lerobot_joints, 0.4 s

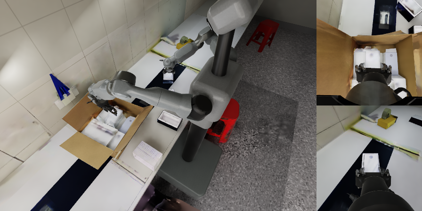R joints 18 36 -86 94 147 30 68, 496 -415 59, 26 -48 -84, -87 -50 1, 72. L joints 132 67 -49 -60 -69 3 50, 588 285 141, 1 -17 -99, -99 -11 1, 82. Camera -89 692 1163, 33 -51 -79, -84 -54 0
{"right_j1.pos": 18.3, "right_j2.pos": 35.6, "right_j3.pos": -85.7, "right_j4.pos": 93.8, "right_j5.pos": 146.6, "right_j6.pos": 29.7, "right_j7.pos": 68.3, "right_grip.pos": 80, "left_j1.pos": 132.4, "left_j2.pos": 66.7, "left_j3.pos": -48.9, "left_j4.pos": -60.3, "left_j5.pos": -69.0, "left_j6.pos": 2.9, "left_j7.pos": 50.4, "left_grip.pos": 92}

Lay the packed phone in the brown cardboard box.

{"right_j1.pos": 20.4, "right_j2.pos": 34.6, "right_j3.pos": -85.5, "right_j4.pos": 95.4, "right_j5.pos": 146.3, "right_j6.pos": 29.4, "right_j7.pos": 69.5, "right_grip.pos": 65, "left_j1.pos": 132.4, "left_j2.pos": 66.7, "left_j3.pos": -48.9, "left_j4.pos": -60.3, "left_j5.pos": -69.0, "left_j6.pos": 2.9, "left_j7.pos": 50.4, "left_grip.pos": 93}
